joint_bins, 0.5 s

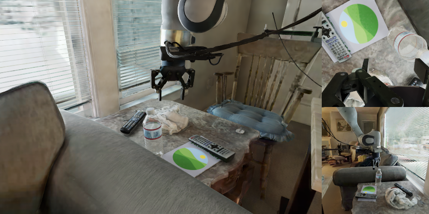R joints 42 30 -19 -118 18 147 56, 546 237 229, 2 3 -100, 70 72 3, 72. Camera 219 794 491, 50 -76 -41, -83 -55 1

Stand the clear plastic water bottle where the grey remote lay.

125 154 131 168 131 114 161 209
